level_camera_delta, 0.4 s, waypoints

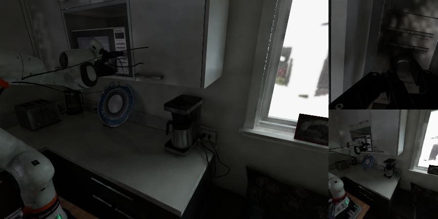R -262 64 1064, 49 0 87, -86 14 48, 28. Camera 710, -1 36 93, 100 2 0

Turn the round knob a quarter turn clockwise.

R498500500551499592472
